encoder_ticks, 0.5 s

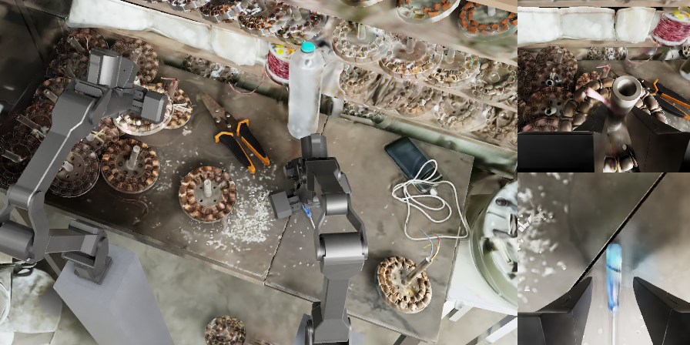R joints 23 101 58 -32 -3 -15, 319 -126 24, 21 15 -97, 62 -78 1, 38. L joints 0 63 66 -45 0 1, 318 273 268, 74 0 -67, -1 -100 -1, 13. Camera -371 -259 1313, 49 18 -86, 35 -94 0
2313,3202,2710,1684,2009,1879,38,2046,2759,2800,1532,2049,2056,13

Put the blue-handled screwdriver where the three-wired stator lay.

2314,3217,2704,1705,2010,1881,0,2046,2759,2800,1532,2049,2056,0
